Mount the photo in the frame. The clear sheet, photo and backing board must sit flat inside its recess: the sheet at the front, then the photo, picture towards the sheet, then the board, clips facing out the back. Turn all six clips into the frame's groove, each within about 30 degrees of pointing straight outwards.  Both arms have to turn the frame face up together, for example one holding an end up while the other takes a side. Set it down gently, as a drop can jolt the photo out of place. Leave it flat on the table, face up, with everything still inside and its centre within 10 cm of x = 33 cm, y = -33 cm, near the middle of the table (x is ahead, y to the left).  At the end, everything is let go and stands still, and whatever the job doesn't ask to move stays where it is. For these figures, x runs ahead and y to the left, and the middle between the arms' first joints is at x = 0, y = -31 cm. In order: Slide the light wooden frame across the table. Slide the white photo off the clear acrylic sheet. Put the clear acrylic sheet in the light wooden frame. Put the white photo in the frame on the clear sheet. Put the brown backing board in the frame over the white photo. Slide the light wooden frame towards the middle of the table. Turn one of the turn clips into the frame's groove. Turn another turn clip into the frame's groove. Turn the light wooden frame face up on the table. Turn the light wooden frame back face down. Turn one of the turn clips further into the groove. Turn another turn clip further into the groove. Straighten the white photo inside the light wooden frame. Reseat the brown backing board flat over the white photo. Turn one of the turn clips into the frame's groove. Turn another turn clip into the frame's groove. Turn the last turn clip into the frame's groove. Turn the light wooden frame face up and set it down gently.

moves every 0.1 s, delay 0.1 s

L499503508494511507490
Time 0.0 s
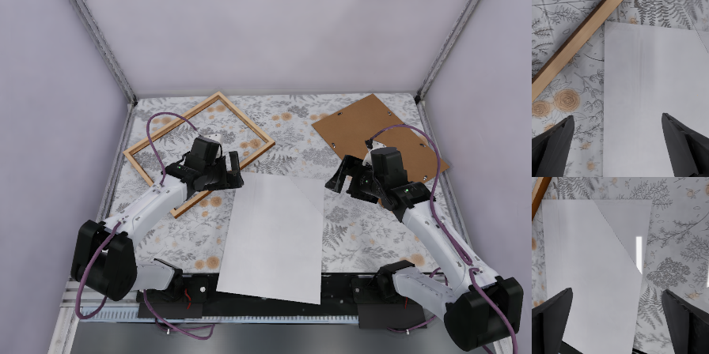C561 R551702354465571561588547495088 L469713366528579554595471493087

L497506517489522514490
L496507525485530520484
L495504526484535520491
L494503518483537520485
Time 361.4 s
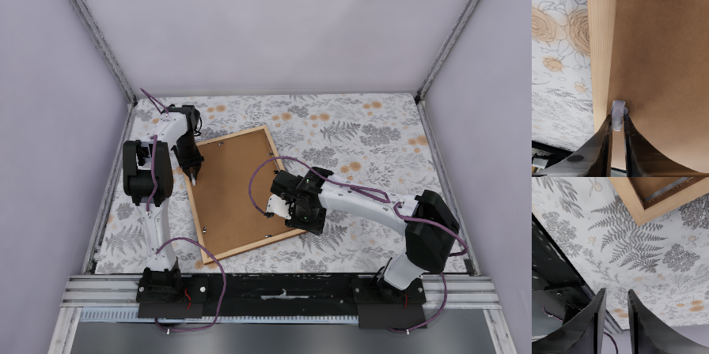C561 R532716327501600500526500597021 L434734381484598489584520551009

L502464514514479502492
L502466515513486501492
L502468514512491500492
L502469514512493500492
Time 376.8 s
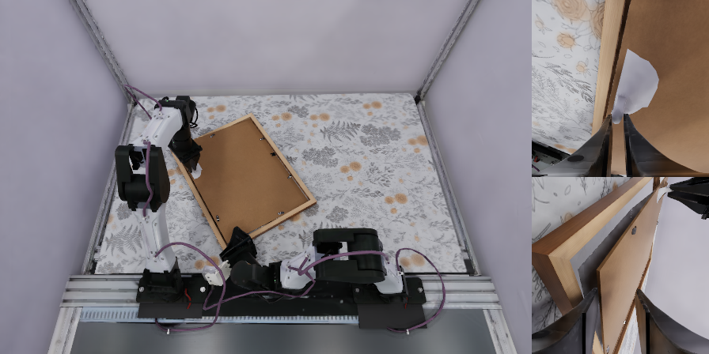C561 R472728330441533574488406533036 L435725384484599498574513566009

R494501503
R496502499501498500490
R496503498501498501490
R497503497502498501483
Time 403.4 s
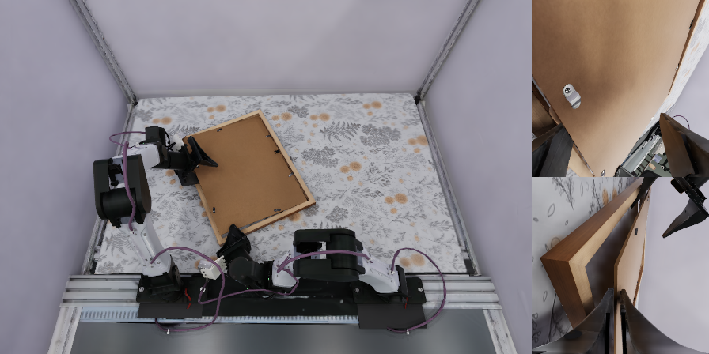C561 R469729335441522578496403524006 L451730385568567532560425528082

R503486502508500510495 L504510495496502500500
R503486502508500510495 L502511494496501500500
R503486502508500511496 L502512494496501501500
R503486501508500511496 L501513494496501501500
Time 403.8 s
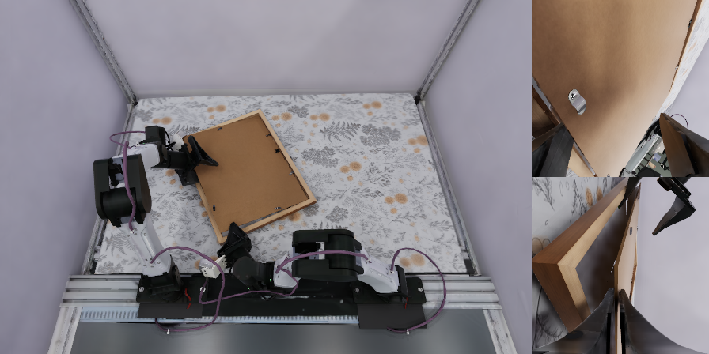C561 R470727335441515579501402520005 L451729385569565532559424527082

R502487501507500510496 L502513493496501501500
R502487501507500510497 L501514493495501501500
R502485500507500511497 L501514493495501502500
R502487500506499510497 L501514493495501502500
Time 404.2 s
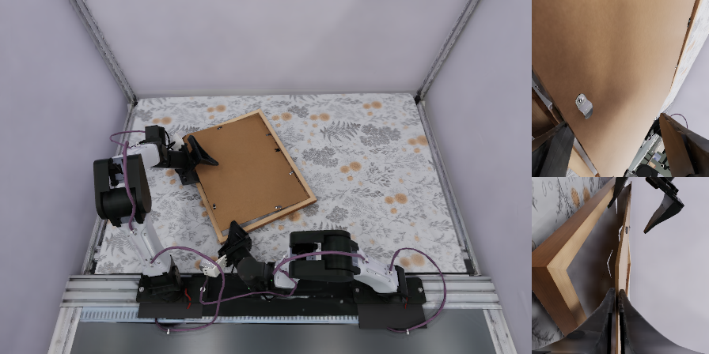C561 R470723336441506581510402515004 L451729386569565532559424527082

R501489500505499509497 L501515492495501502500
R501502498504498500497 L501510491495501501500
R500510498503497495498 L501510491495501501500
R499513497503497493498 L501509491495501501500
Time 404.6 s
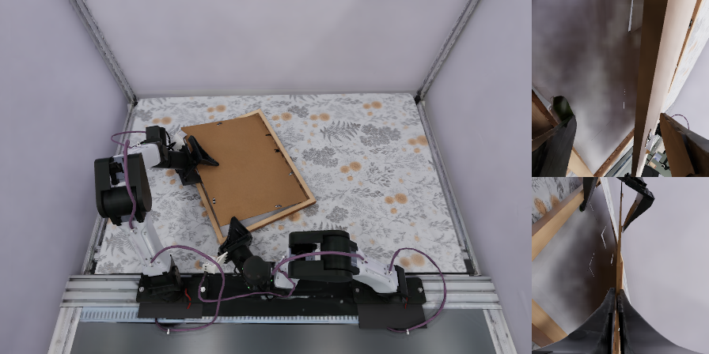C561 R471718337443499582520403513003 L451730386569565532559424527083

R498513497503496493498 L501509491495501501500
R499513497503497493498 L501509491495501501500
R499513497502497493498 L501509491495501501500
R499512498502497493498 L501509491495501501500
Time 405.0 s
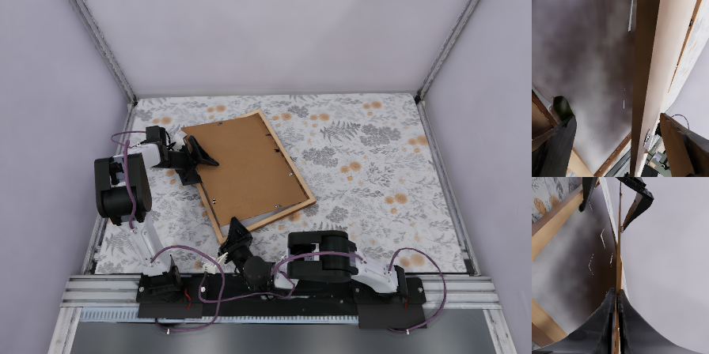C561 R471719336442498582519402511003 L451730386569565532559424527083

R499509498501497494498 L501509491495501501500
R499507499501498495498 L501509491495501501500
R499505499500498496498 L501509491495501501500
R499504499500499497498 L501509491495501501500
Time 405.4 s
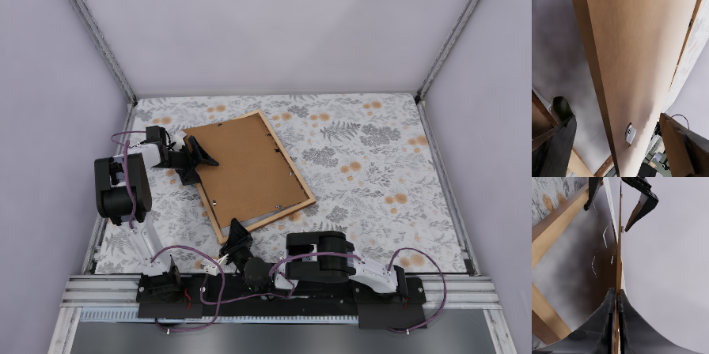C561 R471720336441499581516402511003 L451730386569565532560424527083

R499504499 L501509491495501501500
R499503500 L501509491495501501500
R499502500 L501509491495501501500
L501509491495501501500
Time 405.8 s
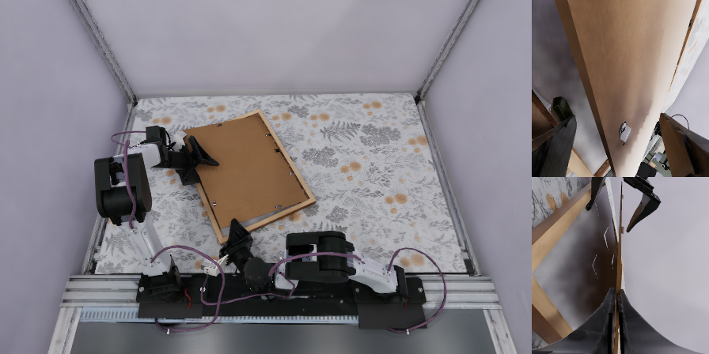C561 R471721336441500581514402511003 L451730386569565532560424527083

L501510491495501501500
L501509491495501501500
L501509491495501501500
L501509491495501501500
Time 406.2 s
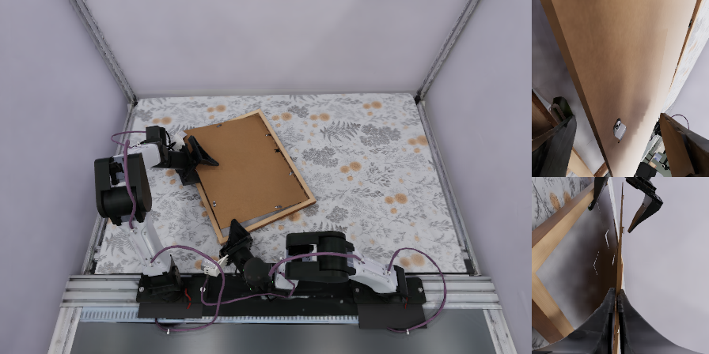C561 R471722336441501581513401511003 L451730386569565532560424527083

L501509491495501501500
L502509489495501501500
L503509486495501501500
L504509485495501501500
L505508482495500501500
L505508480495500501500
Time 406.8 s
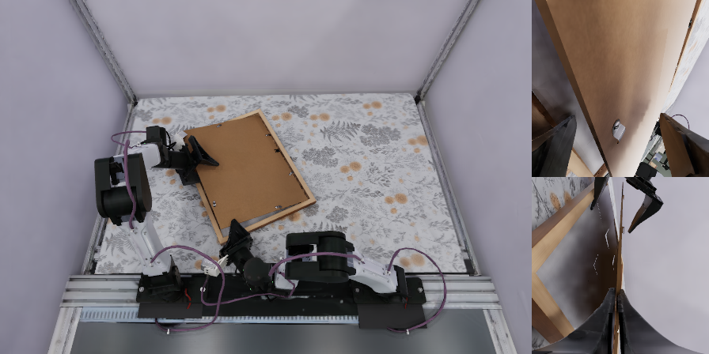C561 R471722336441501580513401511004 L452730386569565533560424525083

L505507479494500501500
L504508479492500501500
L504508480491500501500
L504508480491500501500
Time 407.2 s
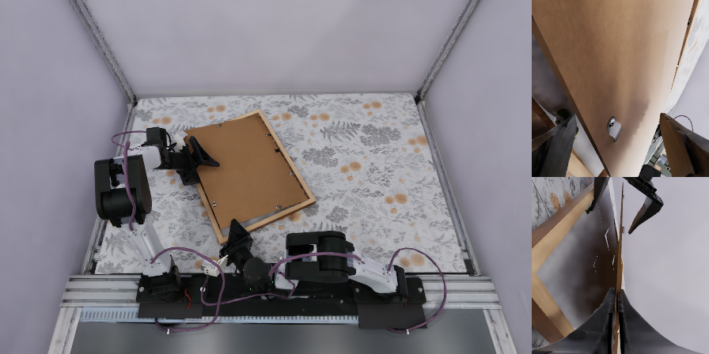C561 R471722336441501580513401511004 L452730386569564534560424523083

L504508480491500501500
L504508480491500501500
L503508480491500501500
L503508480491500501500
L503508480491500501500
L503508480491500500500
L503508480491500501500
L503508480491500501500
L504508480491500501500
L503508480491500501500
L503508480491500501500
L503508480491500500500
L500500500500500500500
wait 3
R500500500 L497493504496500499500
R500501500 L493485509492499498500
R500502500499500499498 L488485520492499498500
R500502500 L485485526494499498500
R499503500 L484488527495499497500
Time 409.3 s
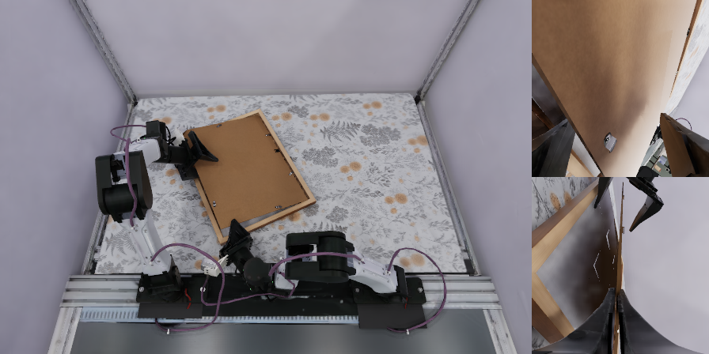C561 R471722336441501580513401511004 L449729393566567533562426525083

R499504500 L485489525494499496500
R499505499499500498498 L486487528496500495500
R499505499 L485485530498500495500
R499505499 L490486517497500495500
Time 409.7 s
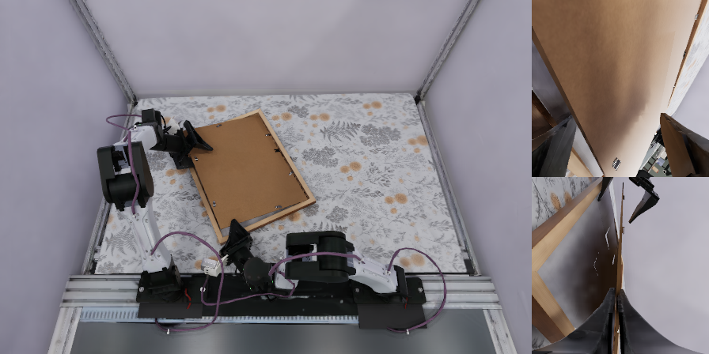C561 R470722336440501580513401511004 L443729404565568532563427527083

R499506499499500497498 L493487512496500494500
R499506499499500497498 L495487509496500494500
R499506499498500497498 L494486513497500494500
R499505499 L495487509498500494500
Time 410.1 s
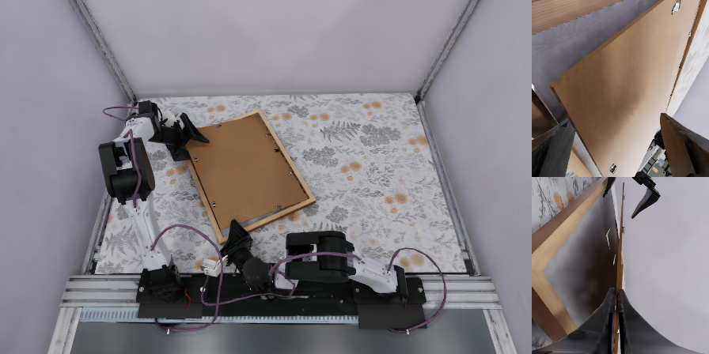C561 R470723336440503580511401511004 L440729410565569532563428528083

R500504500 L496490506498500494500
R500503500 L497492504498500494500
R500502500 L497494506498500494500
L497494504499500494500
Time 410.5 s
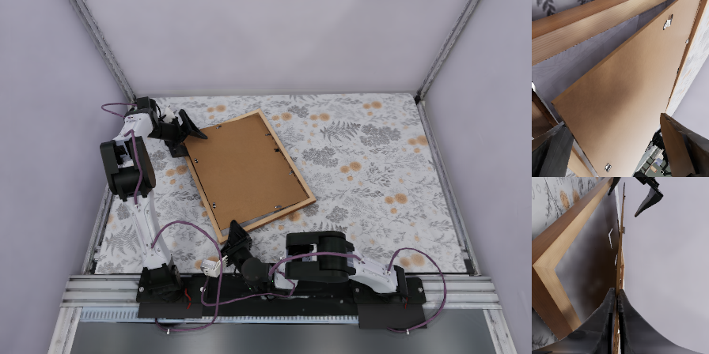C561 R470723336440504580508401511004 L439729413566569530562427529083

L498494503500500495500
L499494501500500496500
L499497501500500496500
L499500501501500496500
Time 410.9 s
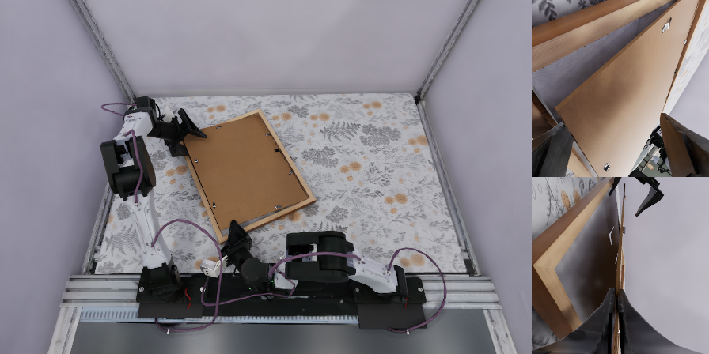C561 R470724336440504580509401512004 L439729413567568530562427530083

L499500501501500497500
L498502501501500497500
L499505501501500497500
L499505501501500496500
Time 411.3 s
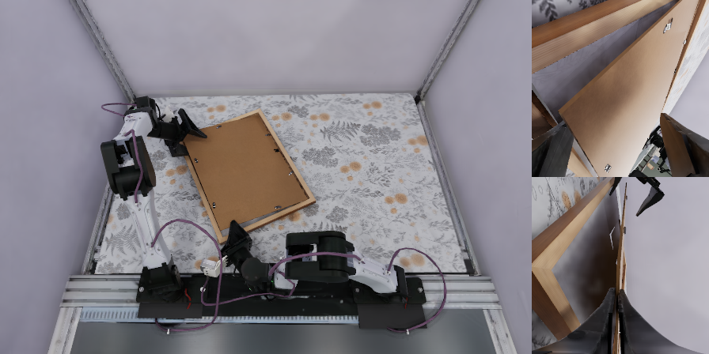C561 R470724336440504580510401513004 L439729413567568530562427530083

L499505501501500496500
L499504501501500497500
L499504501501500497500
L499504501
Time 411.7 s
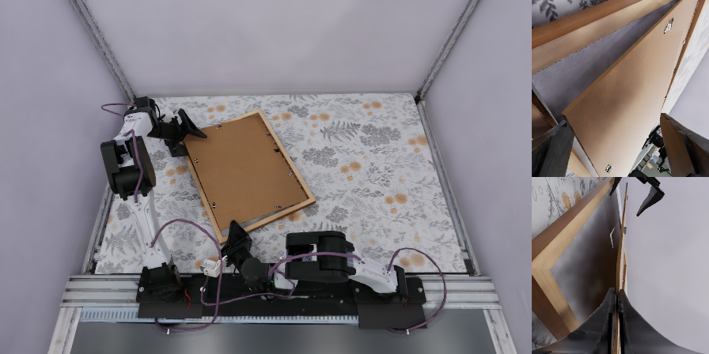C561 R470724336440504580510401513004 L439729413567568530561426530083

L499504501
L499504501
L500505501
L500505501
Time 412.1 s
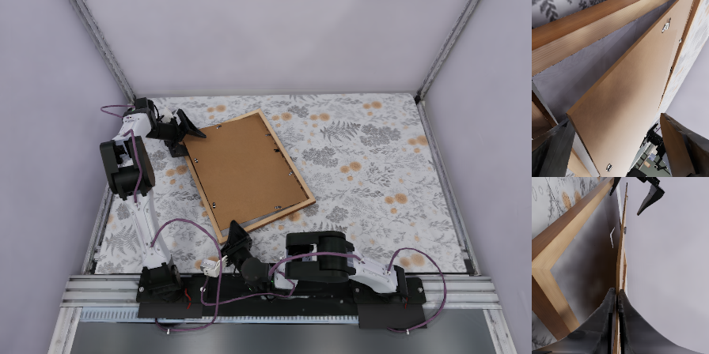C561 R470724336440504580510401513004 L439729413569565530558424530083

L500505501
L500505501
L500505501
L500505501
L500505501
L500505501
L500505501
L501505498
L503505495
L503505494
L505505491
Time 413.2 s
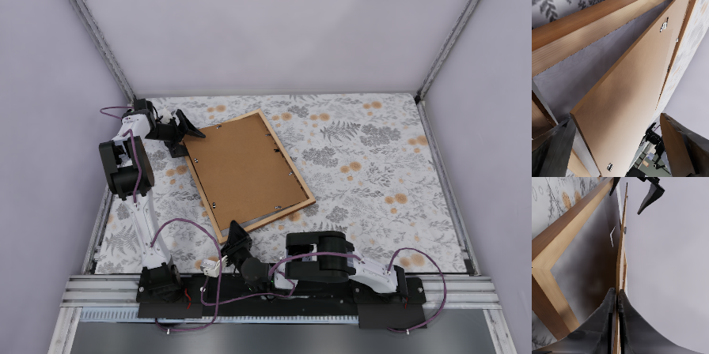C561 R470724336440504580510401513004 L439729413571563532556422528083

L505505489498500504500
L506505488497500503500
L506506488495500503500
L505506489494500503500
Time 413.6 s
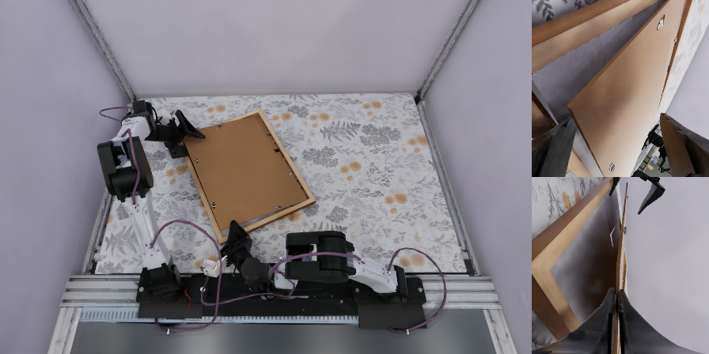C561 R470724336440504580510401513004 L439729412570562534557422525083

L505506489494500503500
L505506489493500503500
L505506489493500503500
L505506489493500503500
L505506489493500503500
L505506489493500503500
L505506489493500503500
L505506489493500503500
L505506489493500503500
L505506489493500503500
L505506489493500503500
L505506489493500503500
L505506489493500503500
L503499495493500503500
L500493501493501503500
L496491508493501503500
L493489515495501502500
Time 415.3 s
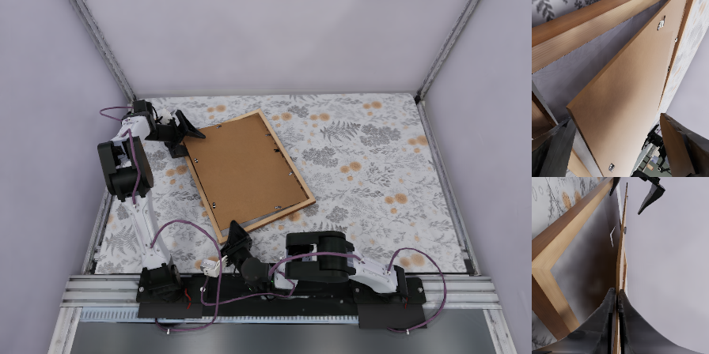C561 R470724336440504580510401513004 L438728415570563532557423527083

L491489518497501502500
L490489518497501502500
L489490517497500502500
L488490514497500502500
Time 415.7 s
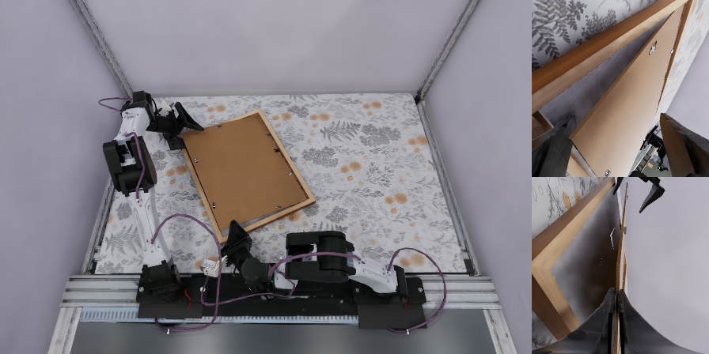C561 R470724336440504580510401513004 L436727422570564532559423526083

L491492505496500501500
L491497504
L491501503
L492500501
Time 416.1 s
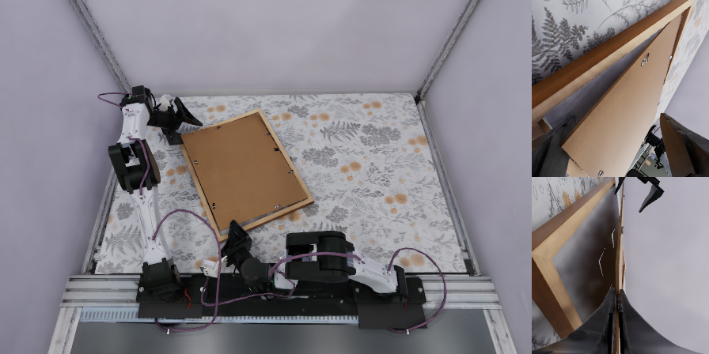C561 R470724336440505580508401512003 L435727425571564530558423528083

L492500500
L493502499
L494505499500499503500
L494508497500499503500
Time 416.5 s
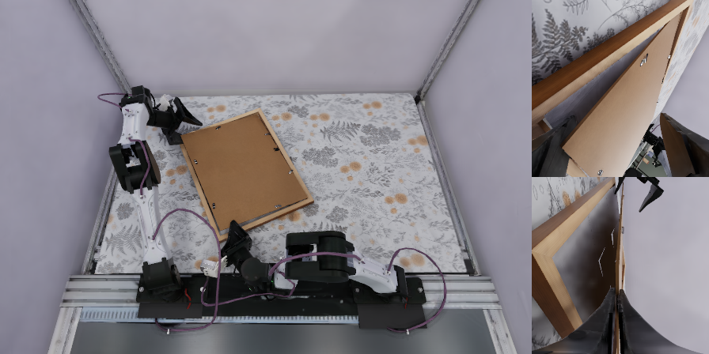C561 R470724336440505580508401512003 L435727425571564529557423528083

L495511496500499503500
L495510497500499505500
L495512495499499506500
L496515494498499506500
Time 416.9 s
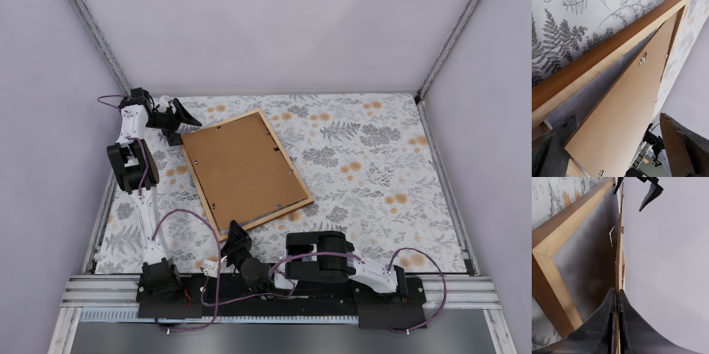C561 R470724336440505580508401512003 L435727424573561531555421527083

L496515494497499506500
L496515494496499506500
L496515494495499506500
L496515494495499506500
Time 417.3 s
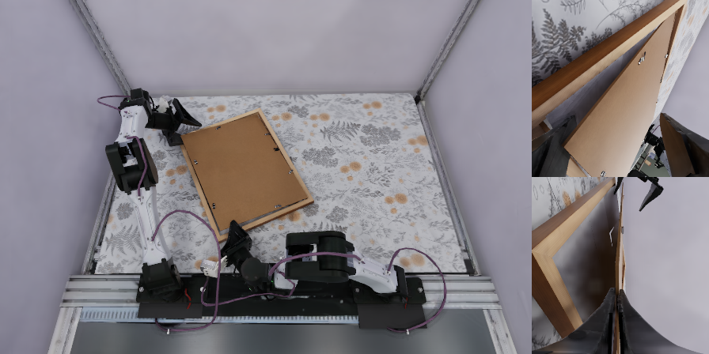C561 R470724336440505580508401512003 L435727424573560532555420525083

L496515494495499506500
L496515494495499506500
L496515494495499506500
L496515494495499506500
L496515494495499506500
L496515494495499506500
L496515494495499506500
L496515494495499506500
L496515494495499506500
L496515494495499506500
L496515494495499507500
L496515494495499507500
L498514492495500507500
L500513490495500507500
L501513489495500507500
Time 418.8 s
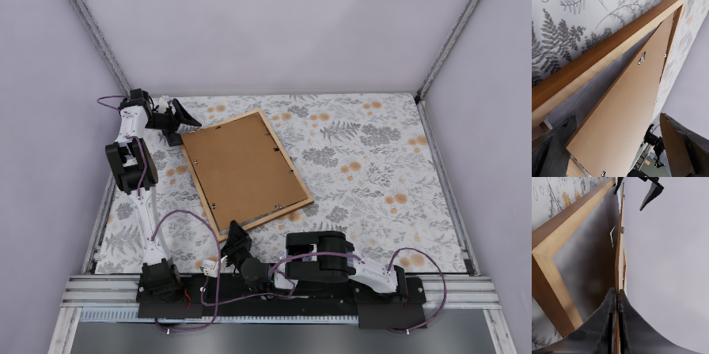C561 R470724336440505580509401513003 L435727424573560533554420525083

L503512487495501507500
L504511486494501506500
L504510485493501506500
L503511485492501506500
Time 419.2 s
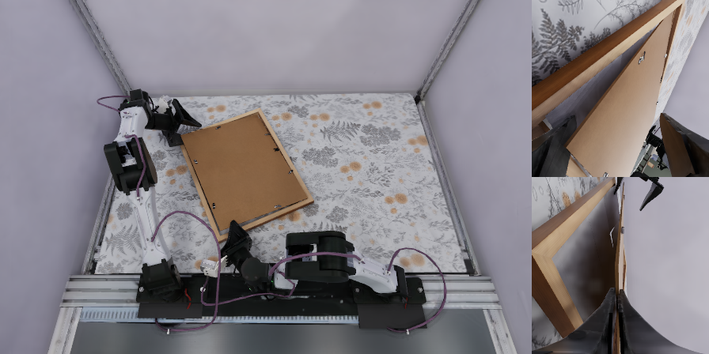C561 R470724336440504580509401513003 L435727424573559534555420523083

L503511485492500506500
L503511485492500506500
L503511485492500506500
L503511486491500506500
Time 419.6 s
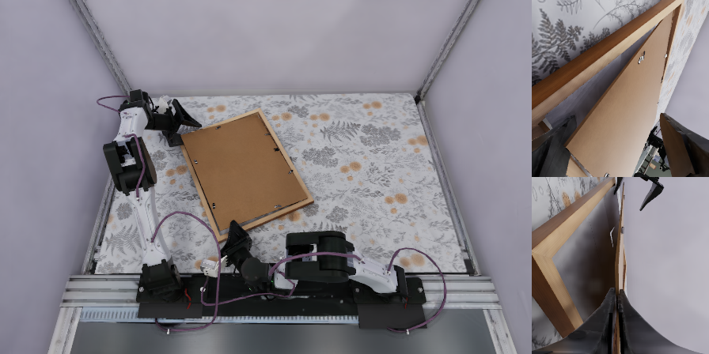C561 R470724336440504580509401513003 L435727424573559535555419522083

L503511486490500506500
L503511486490500506500
L503511486490500505500
L503511486490500506500
L503511486490500506500
L503511486490500506500
L503511486490500506500
L503511486490500506500
L503511486490500505500
L503511486490500506500
L503511486490500506500
L503511486490500506500
L501505492490500505500
L500500499490500505500
L490495495491496504500
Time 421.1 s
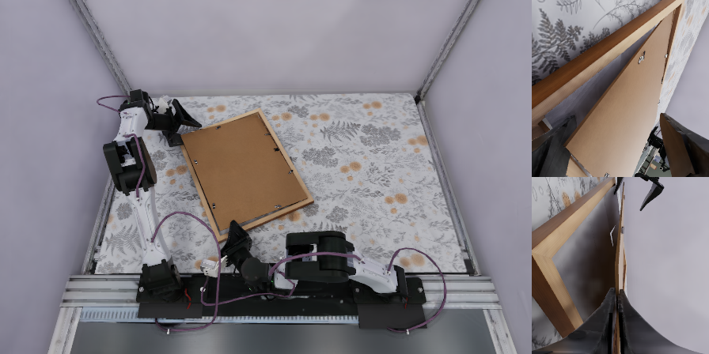C561 R470724336440504580509401513003 L435727424572561533556421523083

L482491489493492503500
L474487480494487502494
L464482477493482503494
L460481478489481509481
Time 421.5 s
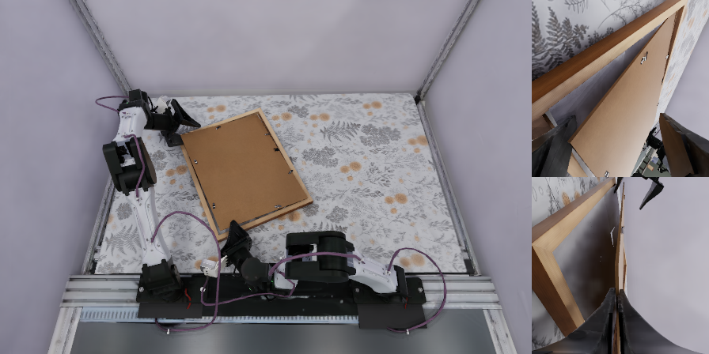C561 R470724336440504580510401513003 L431728422570562536555421528077

L462477484488483514485
L472476490489487521475
L484471490489491521484
L493465495493494523477
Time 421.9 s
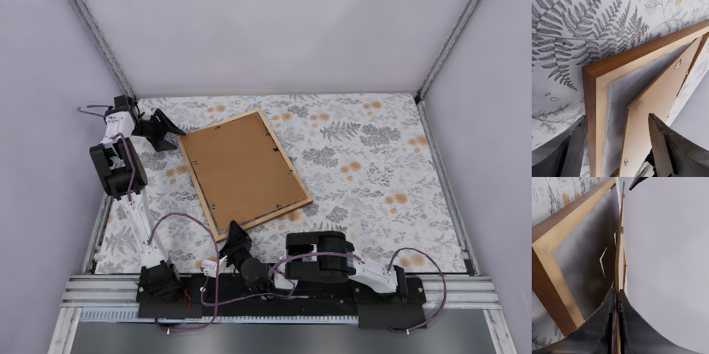C561 R470724336440504580510401513003 L419732419553576537563435543049

L498458499498496524487
L505459501501498525480
L506461501502499526488
L506461504504500525481
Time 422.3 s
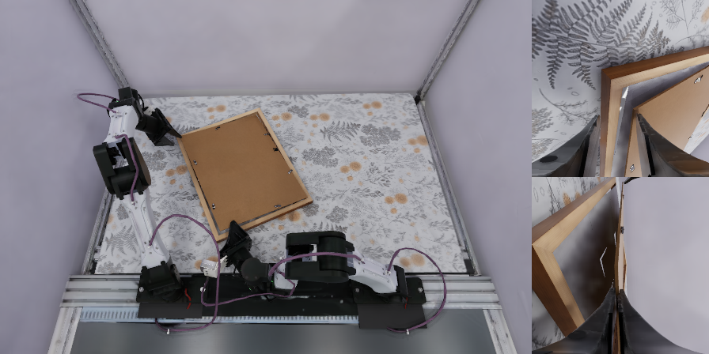C561 R470724336440505580509401513003 L418730420533587536577453544026

L503464506506500525489
L503465509507501526484
L502465512509501527491
L506471517508501523487
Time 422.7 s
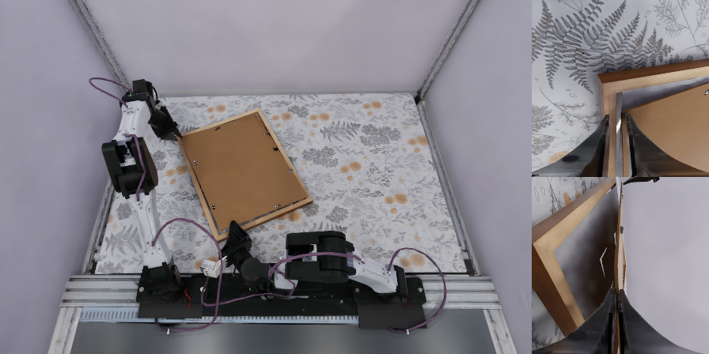C561 R470724336440505580508401512003 L419730424510592538588474539004

L510476521507500519494
L508476516505499512500
L510484516504499506500
L510494511
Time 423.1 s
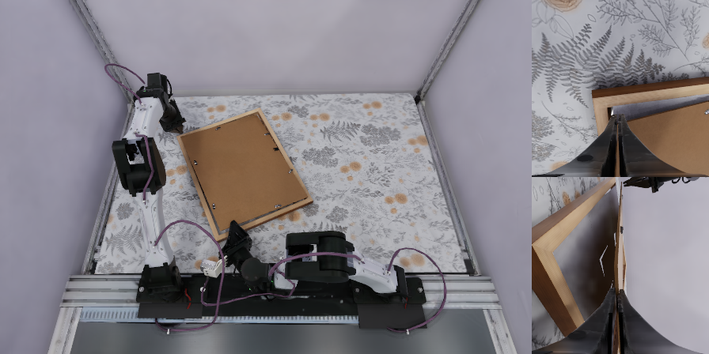C561 R470724336440504580509401512003 L422729430499590543592484536000

L510497507500499499500
L509496504
L509492502500498498500
L509488502
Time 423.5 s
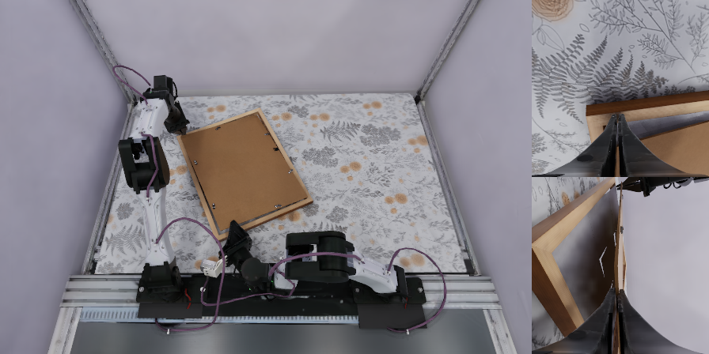C561 R470724336440504580509401512003 L421734431499591541592485536000

L509490501
L509489500
L509489499
L509492498
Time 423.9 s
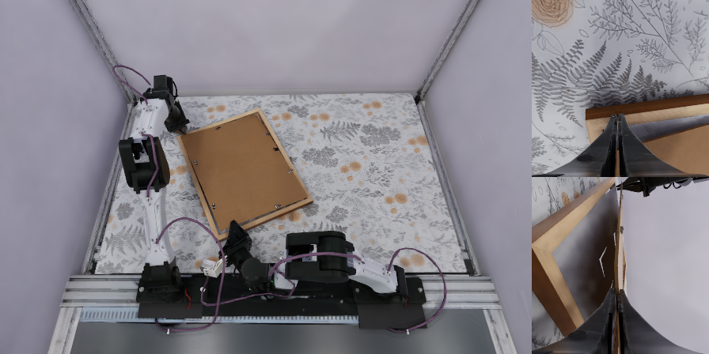C561 R470724336440504580509401512003 L421734432498591542592485536000

L509495497
L509497497
L510500496499498498500
L510499493497498498500
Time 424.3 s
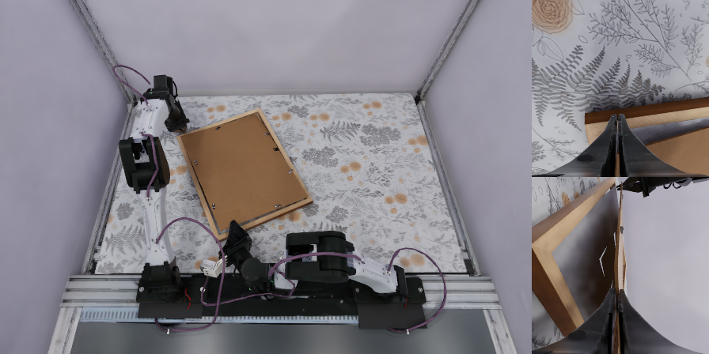C561 R470724336440504580510401512003 L421734433498590544592485536000

L510498492497499498500
L511495491497499497500
L511493490496499497500
L511492490496499497500
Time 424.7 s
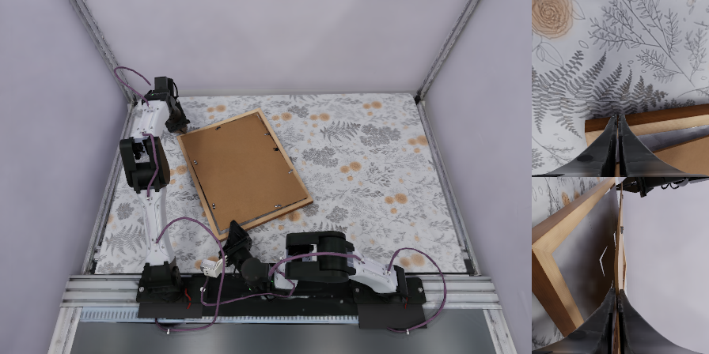C561 R470724336440504580510401512003 L421736434497589545592485536000

L511492490496499497500
L511492490496499497500
L509492490496499497500
L508492491497499497500
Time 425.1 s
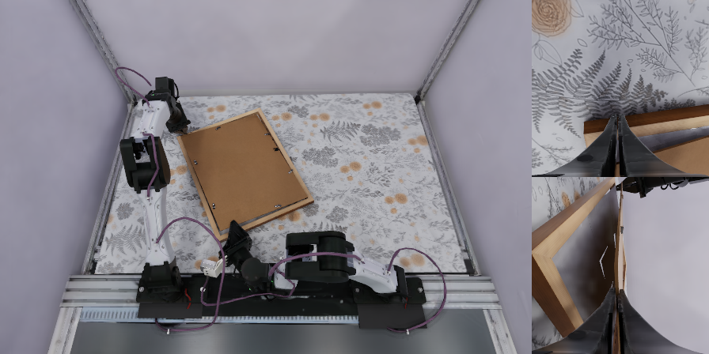C561 R470724336440504580510401512003 L422736433498590543592485537000

L505491494
L503491497
L502491499
L501490502
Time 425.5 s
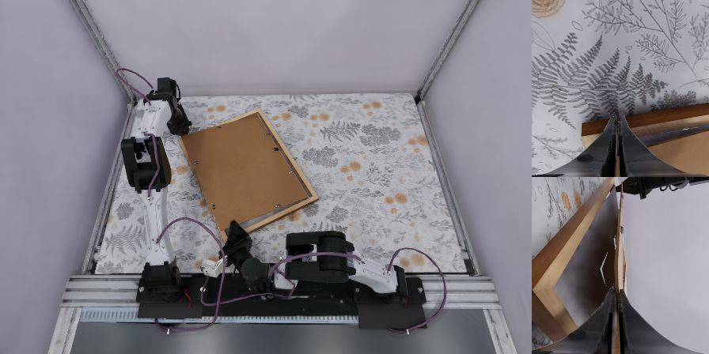C561 R470724336440504580510401512003 L423736431498592540591485538000

L501490502
L500491502
L500492502
L499493502
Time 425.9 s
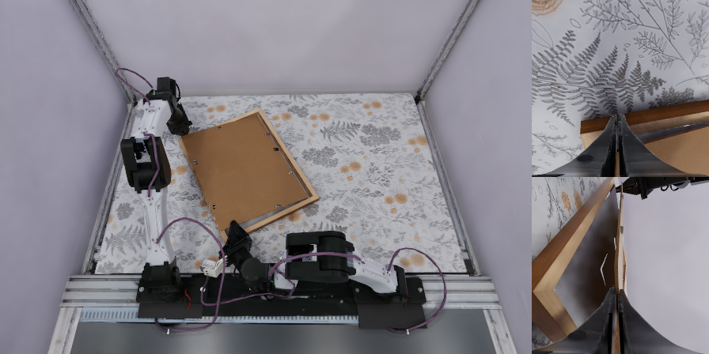C561 R470724336440504580510401512003 L424735430500592540591484538000

L498496503
L497499504
L497500505
L497501504
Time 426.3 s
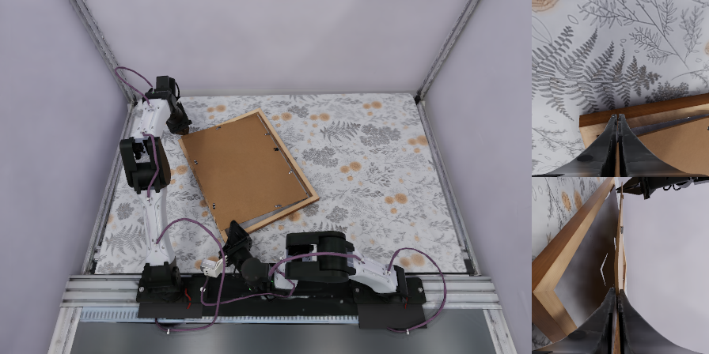C561 R470724336440504580510401512003 L424734430500592540591483537000

L497501504
L497501504
L497501504
L497501504
L498501502
L498501501
